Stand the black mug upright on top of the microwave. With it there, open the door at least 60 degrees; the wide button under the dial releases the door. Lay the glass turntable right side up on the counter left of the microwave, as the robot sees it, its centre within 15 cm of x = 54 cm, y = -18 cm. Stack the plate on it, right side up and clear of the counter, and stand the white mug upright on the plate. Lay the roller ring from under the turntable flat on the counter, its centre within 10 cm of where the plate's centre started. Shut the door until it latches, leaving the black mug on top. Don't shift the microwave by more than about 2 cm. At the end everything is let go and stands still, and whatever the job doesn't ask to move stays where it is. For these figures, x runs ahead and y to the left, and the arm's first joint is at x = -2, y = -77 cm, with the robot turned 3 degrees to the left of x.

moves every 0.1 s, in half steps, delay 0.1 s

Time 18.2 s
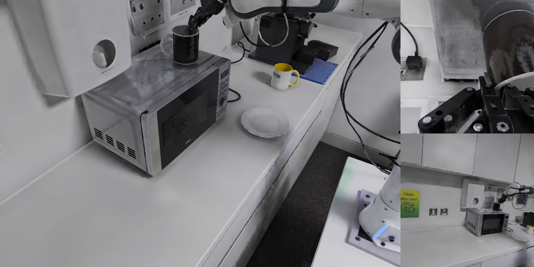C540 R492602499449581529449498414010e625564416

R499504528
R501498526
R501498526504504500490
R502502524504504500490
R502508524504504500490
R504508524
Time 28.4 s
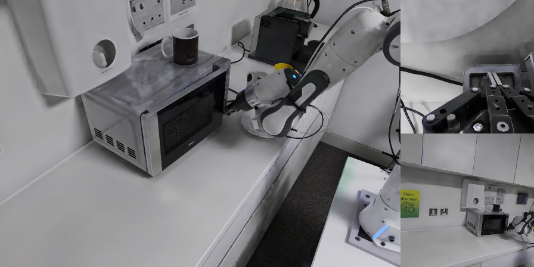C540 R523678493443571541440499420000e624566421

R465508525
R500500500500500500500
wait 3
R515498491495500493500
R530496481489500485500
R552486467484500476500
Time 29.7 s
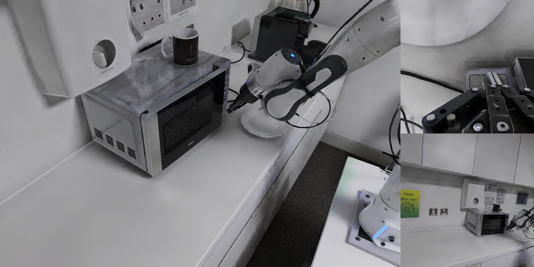C540 R531672488456584532441500420000e635560412

R525414486493500489500
R515414491493500489500
R511414495493500491500
R506412497493500491500
R506412499493500491500
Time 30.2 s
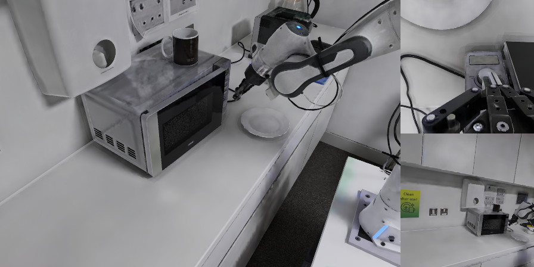C540 R535654485461587529441500420000e646557403

R504412498493500491500
R502412498493500491500
R502414498495500491500
R502414498495500491500
R500414498493500491500
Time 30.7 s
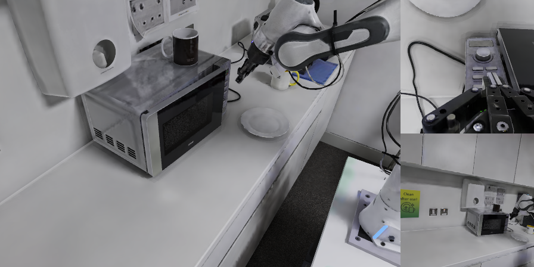C540 R536636484464590526441500419000e652556399

R492416497493500493500
R484416498495500493500
R460432496496500498500
R439446492498498500500
R415472486502496502500
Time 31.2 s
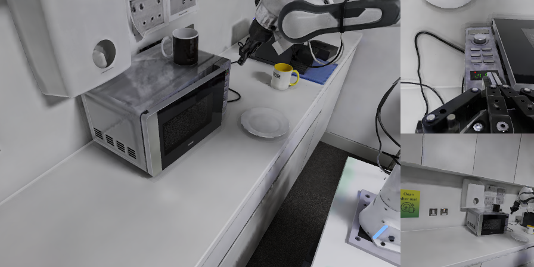C540 R535619484466591525440500420000e653556397

R401496484502496504500
R415512489
R418518498502498504500
R421516502503498506500
R423516502503496506500
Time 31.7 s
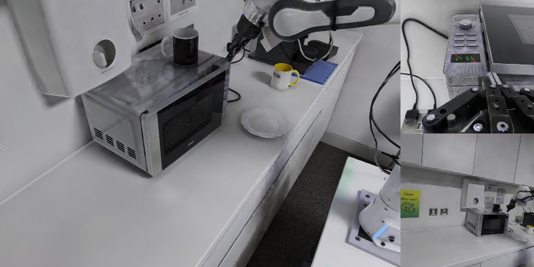C540 R523616480464589527442500419000e649556400

R430514499503496506500
R443512502504498504500
R449512503
R452512501502498504500
R452512501501498506500
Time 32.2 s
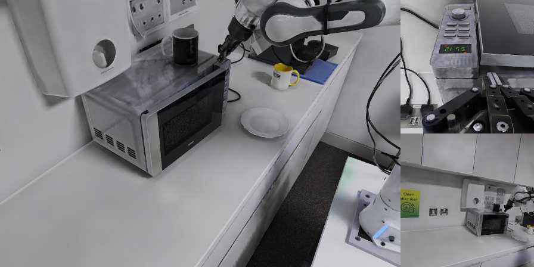C540 R517617480462588528442501418000e645557402

R452512501501498506500
R452512501501498506500
R452512499
R456512500
R462512500
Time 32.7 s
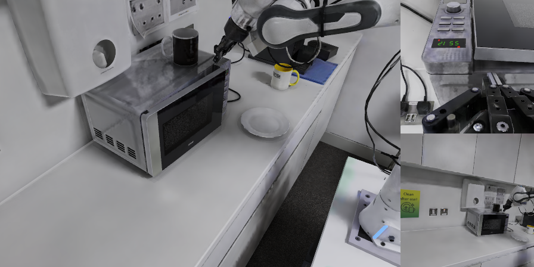C540 R514617479460587528442500418000e644557403

R466512503
R470512503
R470512503
R474512501
R482508502
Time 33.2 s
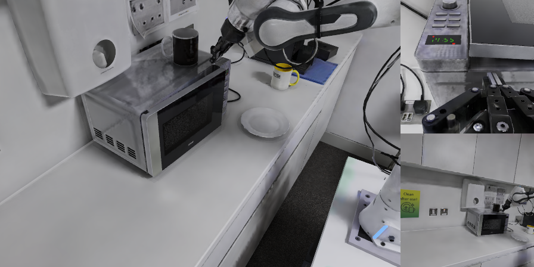C540 R510618479459587528443500418000e642557404

R492502503
R500498504
R504496502
R506496501
R506498499
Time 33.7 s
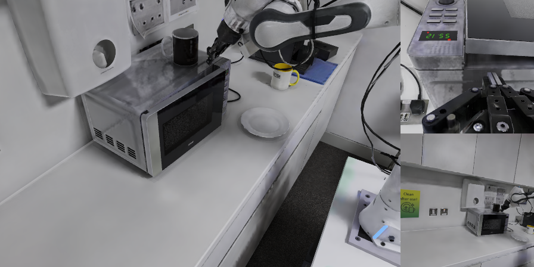C540 R509618480459587528443499418000e640558405

R506500499
R506500497
R506500497
R506500497
R506500497
R506500497
R506500497
R506500497
R506502499
R506504499
R504504498
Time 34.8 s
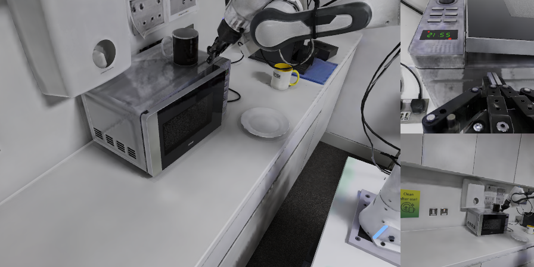C540 R509618480459586528443499418000e640558405

R504502498
hold
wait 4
R500510500
R500516498
R500524498
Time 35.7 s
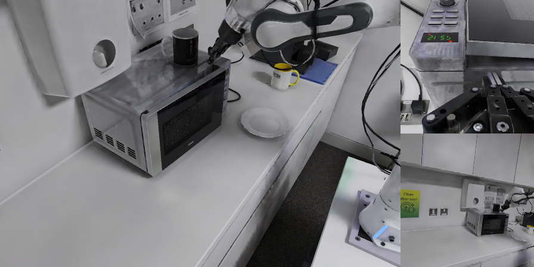C540 R510619480459587528443500418000e641558405

R498526498
R498524498
R496524498
R498522496
R501522494
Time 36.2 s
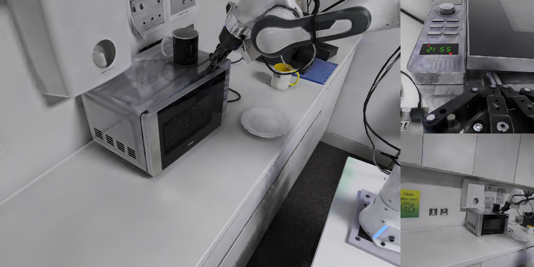C540 R511624479460588527443500418000e641558404

R503520494
R505520492
R507518489
R512518485
R529512471500498498500
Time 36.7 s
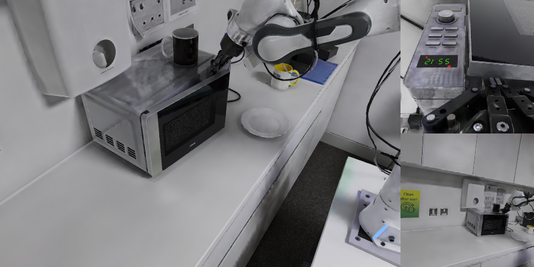C540 R512628477460588527443500418000e642557404

R547508456497498492500
R560502442493496487500
R571498431491496485500
R574496423491496485500
R573496417489496487500
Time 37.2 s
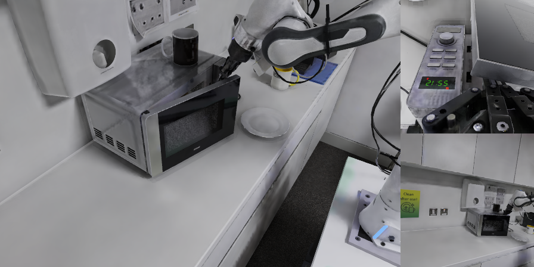C540 R522630468467591524445502417000e649556399

R567498412489496487500
R561498408489496487500
R556498405489496489500
R550498402487498489500
R544498400487498489500
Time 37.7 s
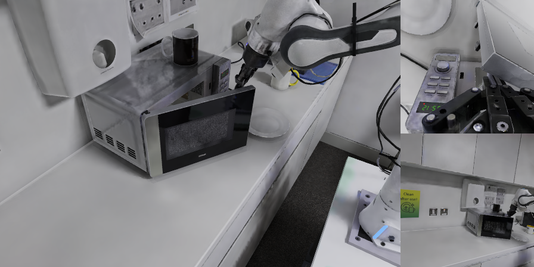C540 R533630455474595520448504415000e658556393

R540498397487500489500
R534498397487500489500
R531498395487500489500
R525498394487500489500
R521498394487502489500
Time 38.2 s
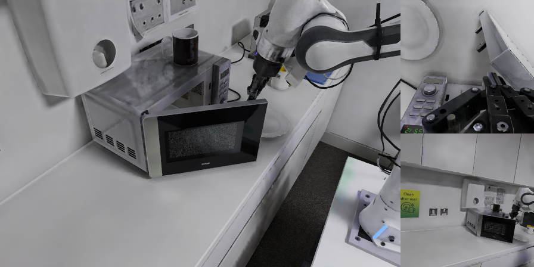C540 R541630438483598514451503413000e665557388

R515498393487502489500
R511496393487502489500
R505496392489500489500
R501494392489500489500
R493492391489500491500
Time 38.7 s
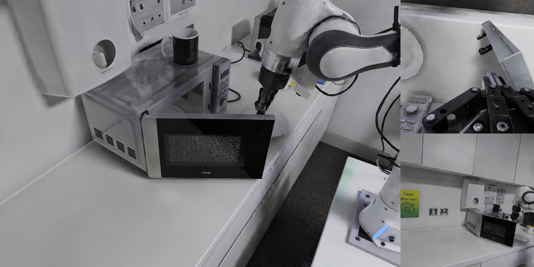C540 R545631420491599509452503412000e668557386

R487488390489502491500
R479488389489502493500
R473488389489500493500
R467488390490500495500
R461490390490500495500
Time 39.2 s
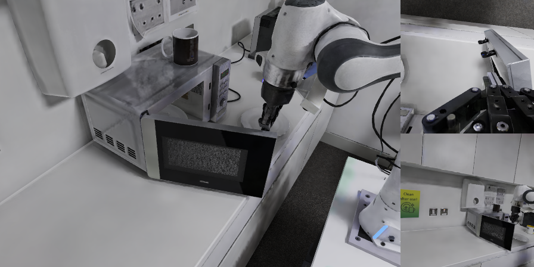C540 R546631402495600506454503411000e668557385

R453492391492500495500
R450494395492500497500
R456494419492502497500
R457494427492502497500
R456494435492502497500
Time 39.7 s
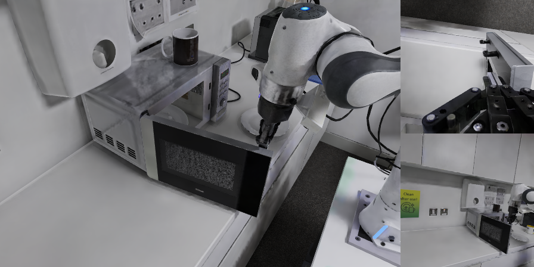C540 R541631387496600506456503410000e665557385

R458492438492502497500
R460494442492502497500
R467494452492502497500
R468494459492502497500
R470492463494502497500
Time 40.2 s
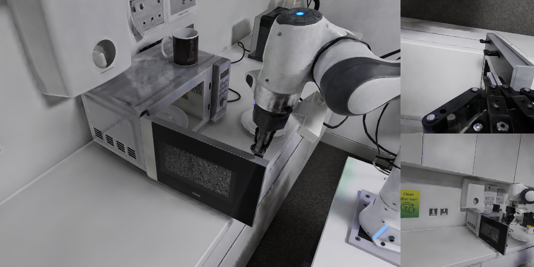C540 R538631380496600505457502410000e661557386

R472492461494502497500
R472492461494502497500
R472494461494502497500
R472494463494502497500
R475494469496502498500
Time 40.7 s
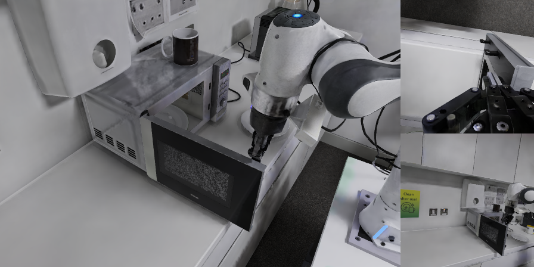C540 R536631376496600504457502410000e659556386

R478494474496504498500
R480494480
R482492482
R482492482
R482492482
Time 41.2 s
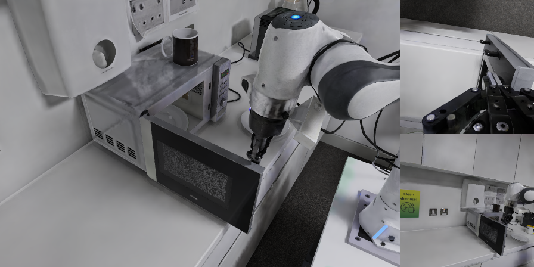C540 R535631375496600503457501410000e658556386

R483494486
R487498491
R492500497
hold
R502500504
